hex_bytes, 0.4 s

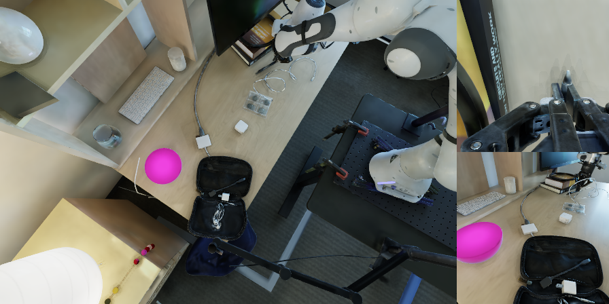R 238 938 669, -15 99 4, 55 12 -82, 9. Camera 967, 1 97 23, 100 -1 0

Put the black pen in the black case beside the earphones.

7537E148B7F47F880CFF7
